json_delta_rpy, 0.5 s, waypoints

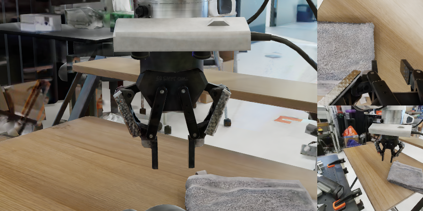R 550 -44 95, 0 -2 -100, -63 78 -2, 40. Camera 104 -382 312, 75 61 -26, 63 -78 0

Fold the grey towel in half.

{"arm": {"position": {"x": 21.3, "y": -8.6, "z": -35.2}, "rotation": {"roll": 1.4, "pitch": 0.0, "yaw": 2.9}}}
